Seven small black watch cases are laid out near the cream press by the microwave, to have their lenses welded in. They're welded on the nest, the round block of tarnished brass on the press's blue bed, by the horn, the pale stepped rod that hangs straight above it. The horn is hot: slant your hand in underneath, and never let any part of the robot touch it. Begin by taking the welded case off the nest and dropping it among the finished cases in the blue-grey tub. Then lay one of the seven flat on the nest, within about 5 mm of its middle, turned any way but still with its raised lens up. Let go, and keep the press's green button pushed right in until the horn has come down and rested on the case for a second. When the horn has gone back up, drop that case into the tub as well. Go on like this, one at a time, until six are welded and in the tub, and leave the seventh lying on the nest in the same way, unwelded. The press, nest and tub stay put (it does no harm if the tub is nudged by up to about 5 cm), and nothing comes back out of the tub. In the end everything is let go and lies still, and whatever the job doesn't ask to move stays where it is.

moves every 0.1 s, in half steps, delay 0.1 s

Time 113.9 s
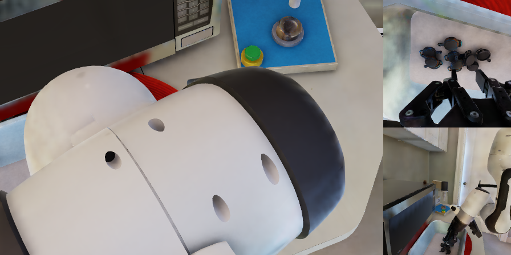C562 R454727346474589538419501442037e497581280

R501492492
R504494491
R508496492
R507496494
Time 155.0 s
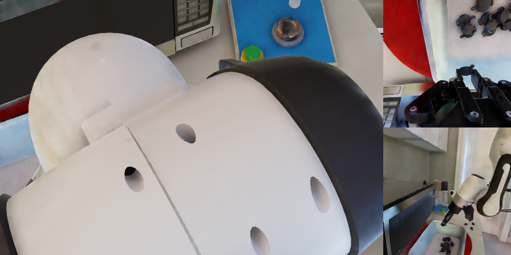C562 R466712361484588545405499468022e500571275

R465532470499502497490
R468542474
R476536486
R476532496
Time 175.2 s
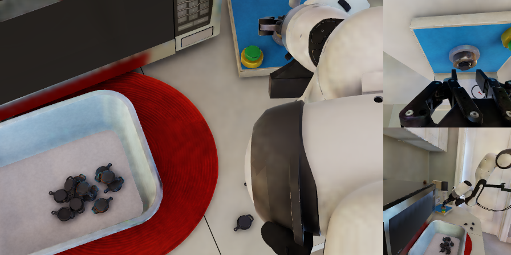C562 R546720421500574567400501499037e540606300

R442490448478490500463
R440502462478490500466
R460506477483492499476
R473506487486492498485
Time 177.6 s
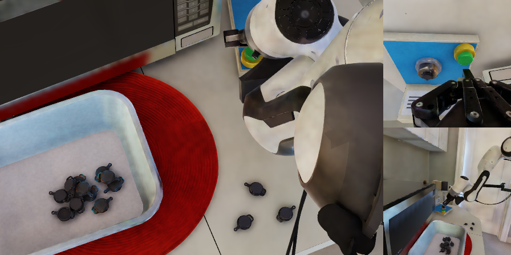C562 R529719411494585552401500487000e547595297

R498506504
R498506504
R499506502
R499506502
R497504501
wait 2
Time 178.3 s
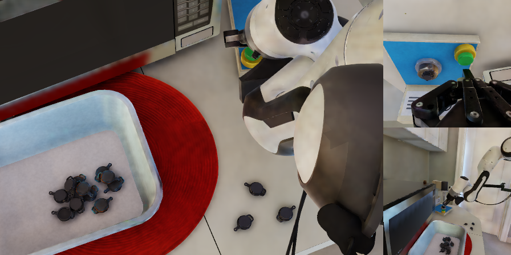C562 R529720412494585552401500487000e547595297

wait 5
R501512503
R500526506
R500532506
R499532508
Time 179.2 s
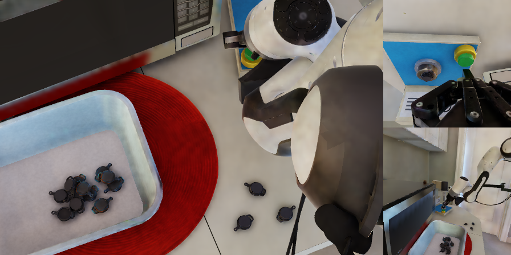C562 R529721412494585552401501487000e547596297

R499528508
R499522508
R499518508
R498522504
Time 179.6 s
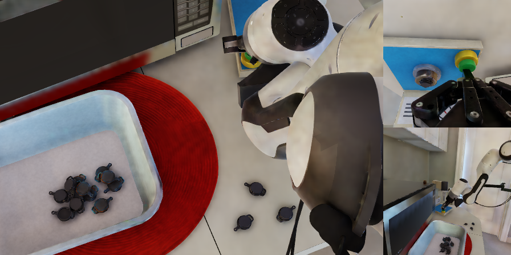C562 R529725413494585552401501487000e547600298

R498526499
R499532497
R500540489
R501548481
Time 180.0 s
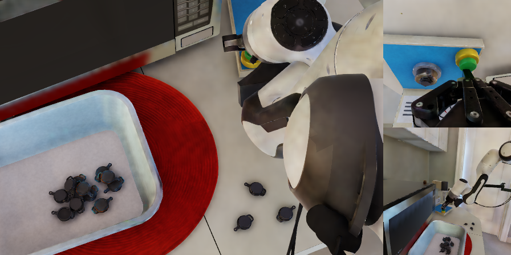C562 R529725413494585553401502486000e546600298

R502554475
R501560470
R503564467495504502500
R504570465494504504500
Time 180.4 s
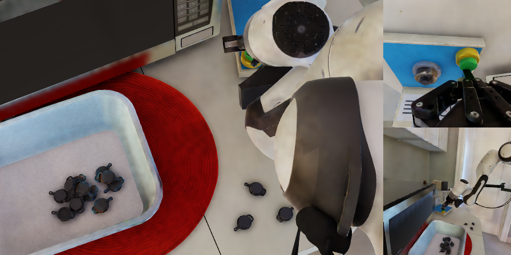C562 R529725414493583555401502485000e545601298

R503574462492504503500
R503578460490504502500
R504584458490504502500
R504588458488504502500
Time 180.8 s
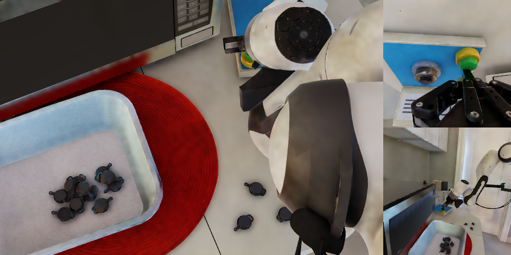C562 R529725414493582556401501485000e544601299

R505594457488504502500
R504598454487506501500
R505602452487506501500
R505608450487506501500
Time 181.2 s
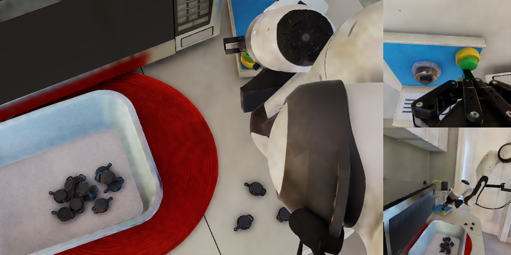C562 R529725414492582557401501484000e544602299

R506612448487506501500
R507616447485506500500
R506622444485506500500
R506626444484506498500
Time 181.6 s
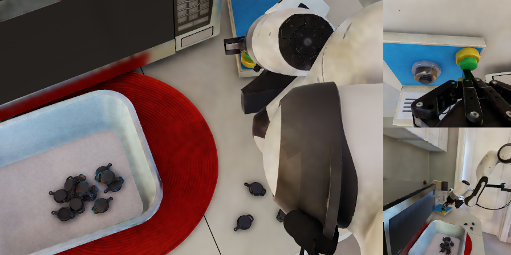C562 R529725414491581558401501484000e543602299

R506626444484506498500
R506626444481506499500
R506626444481506499500
R506626444481508499500
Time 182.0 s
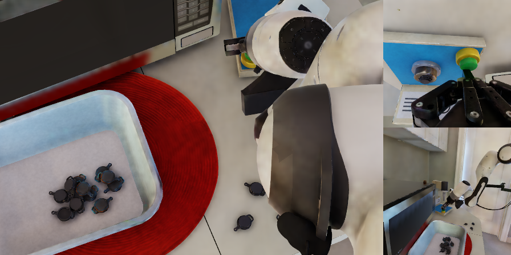C562 R529725414491580559401501484000e542602299

R506626444481508499500
R506624444481508499500
R506624444481508499500
R506620444481508499500
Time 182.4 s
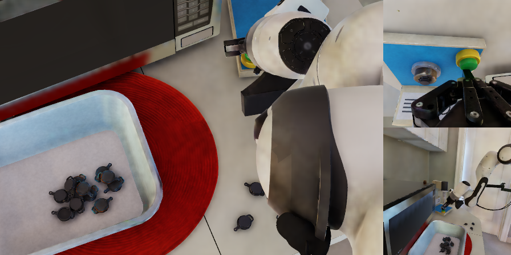C562 R529725414491580559401501484000e542603299

R506618444481508499500
R506614444481506499500
R506612444481506499500
R506612444481506499500
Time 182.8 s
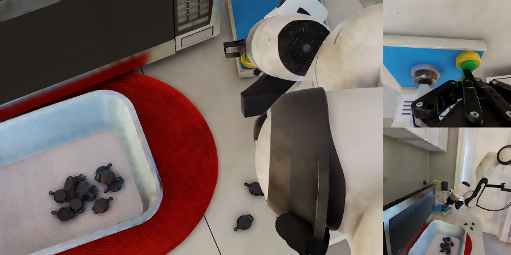C562 R529726414491580559401501484000e542604299

R507612442481506499500
R506612444481506499500
R506612444481506499500
R507612442481506499500
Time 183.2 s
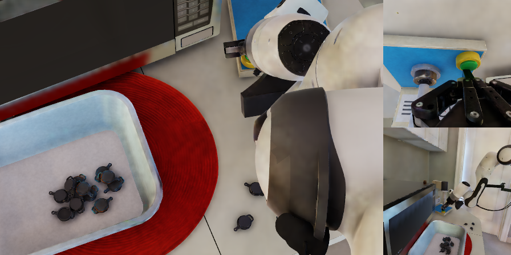C562 R529726414491580559401501484000e542604299

R506612444481506499500
R506612444481506499500
R506612444481506499500
R506612444481506499500
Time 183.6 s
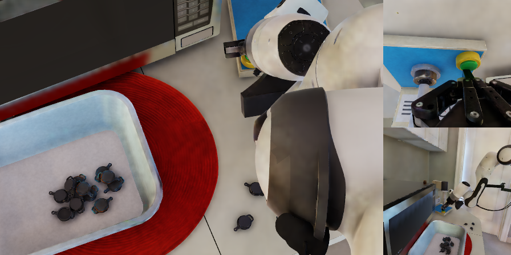C562 R529726414491580559401501484000e542604299

R507612442481506499500
R506612444481506499500
R506612444481506499500
R507612442481506499500
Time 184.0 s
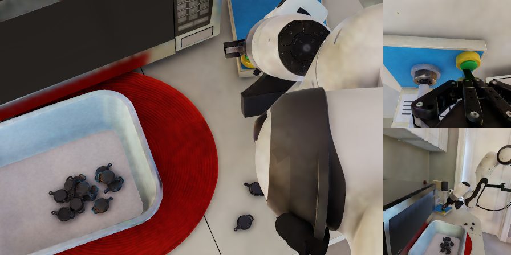C562 R529726414491580559401501484000e542604299

R505594450481506499500
R505578457481506499500
R503550467481506499500
R501522477481506499500
R499496480484504498500
R498474484486502498500
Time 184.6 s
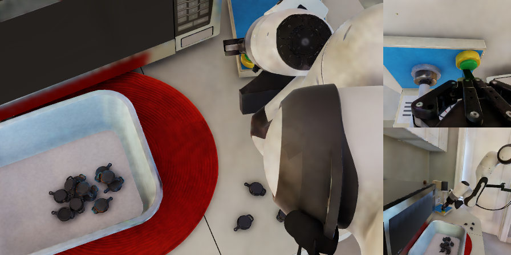C562 R529726414492582557401500486000e544603299

R515462480494500500533
R530452475500498500533
R558458470508496501530
R572462467514494504521
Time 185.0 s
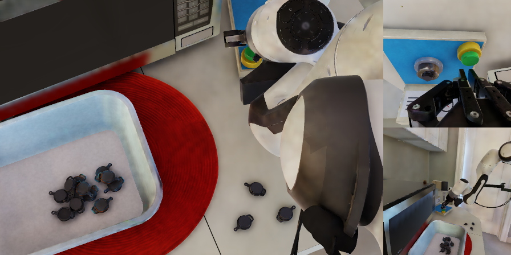C562 R531722415493582557401501487016e546600298

R575472466516494504512
R552482468511496505500
R539484475511496505500
R525486480509496504500
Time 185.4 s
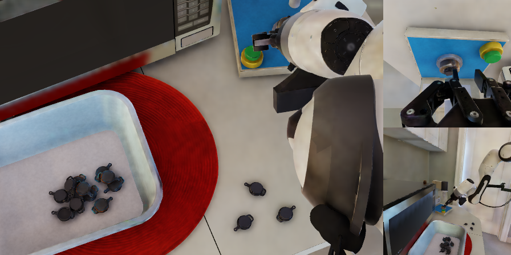C562 R542719413491577563401501485033e548599298

R523486486510498502500
R522490488510498502500
R522494489509498504500e512500498
R515496489507498503500e517500496
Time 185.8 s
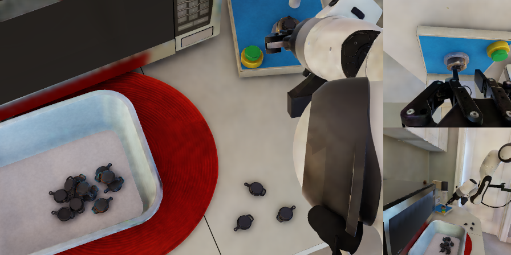C562 R546717412490574566401501483033e548599298

R512498496507500503500
R508496501507500505500
R504496506507500505500
R503494508507500505500
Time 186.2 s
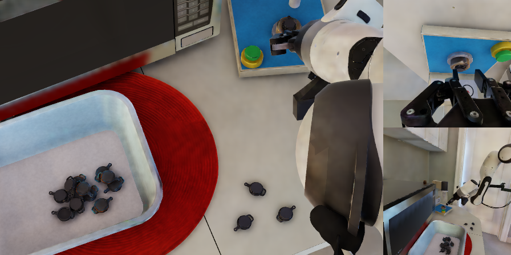C562 R547717413489573568402502483033e549600298

R505494509507500505500
R505494509507500505500
R504496506505500504500
R505496504505500504500
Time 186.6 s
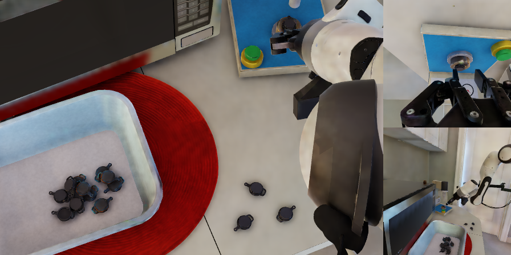C562 R547717413489572568402501483033e550601298

R503496503
R503496503
R503498503
hold
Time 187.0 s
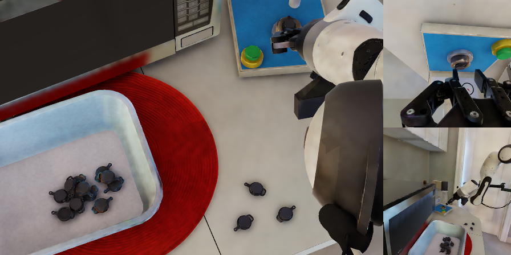C562 R548717413488572569402500482033e551601298

hold
hold
hold
hold
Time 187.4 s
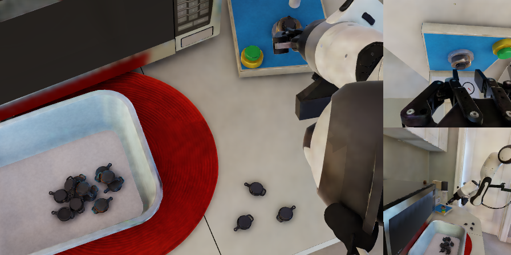C562 R548717414487571570402500483033e552602298

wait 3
R498508514
R495516528
R494524541
R497530544
R500530541
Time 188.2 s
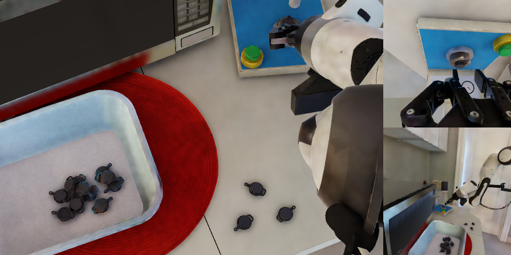C562 R546718417487570570402499483033e553604298

R504526538
R506524533
R506522528
R506520522
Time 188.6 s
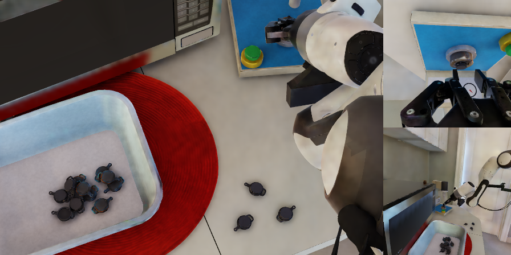C562 R546720422487570570401498483033e555611298

R504520517
R505520515
R504520512
R502522510
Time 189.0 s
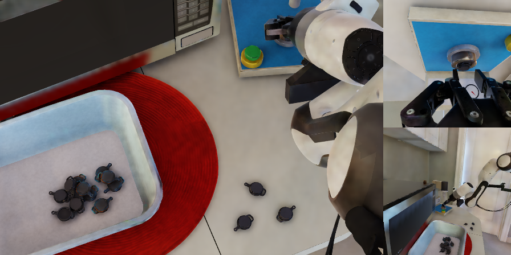C562 R546722424487570571401498483033e557614298

R504518506498500495500
R505516504496500494500
R504512502496500494500
R502508501496498494500
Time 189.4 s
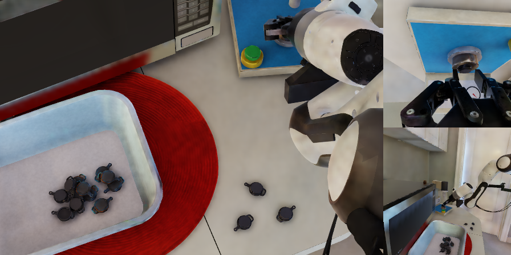C562 R546723425487569571401498483033e557617298

R503508499496498494500
R503508499495498496500
R501508498
R500504500
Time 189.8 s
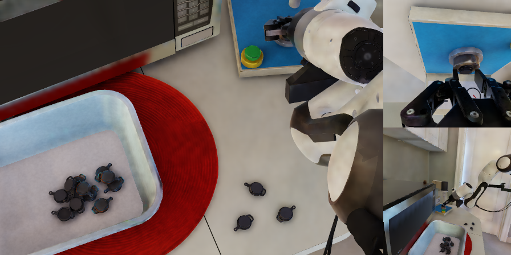C562 R546724425487570570402500482033e558617298

hold
hold
hold
R501500498499502502480
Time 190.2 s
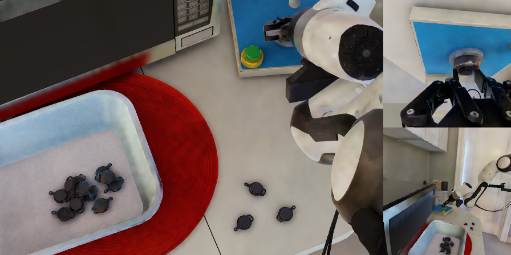C562 R546724426488571569402501482033e558617298

R498500499500502500480
R498500499500502500483
R498500499500502500492
R498500499500502500492
